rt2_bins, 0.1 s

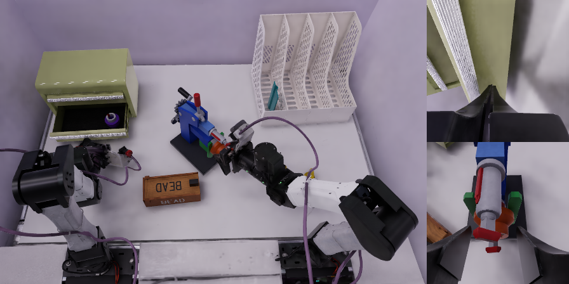R 293 -49 123, 72 65 -25, 67 -74 -1, 60. L 379 391 51, 94 4 -35, -35 -2 -94, 0. Camera -165 16 952, 51 -4 -86, -4 -100 2

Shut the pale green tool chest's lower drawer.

0 120 121 128 127 128 128 75 137 129 127 128 128 128 255
